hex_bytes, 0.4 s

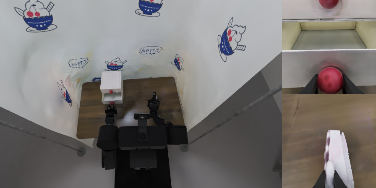R 110 1258 595, 7 72 69, 100 0 -10, 9. L -270 1269 563, -3 20 98, 100 1 3, 28. Camera 1384, 0 88 47, 100 0 0

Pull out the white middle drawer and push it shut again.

9206416F2AA68305A8FF57AF80B670800800800FFF
